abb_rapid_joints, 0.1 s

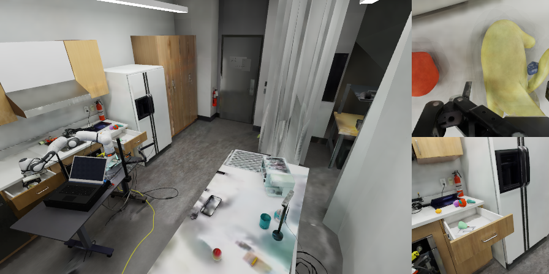R joints 127 72 18 -52 -18 125 81, 551 584 74, 3 7 -100, 47 88 8, 87. Camera -1600 1720 1543, 19 -86 -48, -98 -21 0
MoveAbsJ [126.9,71.6,17.6,-52.1,-18.0,125.5,80.8], vmax, fine, tool0;
g_MoveTo 87.4;

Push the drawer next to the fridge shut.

MoveAbsJ [126.6,70.7,17.8,-52.9,-17.9,125.4,80.6], vmax, fine, tool0;
g_MoveTo 88.2;
